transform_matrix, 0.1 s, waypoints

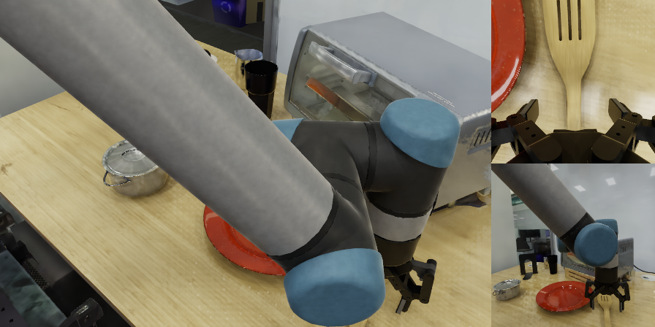R 484 -382 30, 0 1 -100, 26 -96 -1, 85. Camera 101 -488 559, 58 51 -63, 66 -75 0
matrix: 0.965 0.263 -0.005 0.484 0.263 -0.965 0.008 -0.382 -0.003 -0.009 -1.000 0.030; gripper: 0.085

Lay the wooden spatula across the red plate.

matrix: 0.964 0.266 -0.004 0.485 0.266 -0.964 0.007 -0.380 -0.002 -0.008 -1.000 0.023; gripper: 0.081
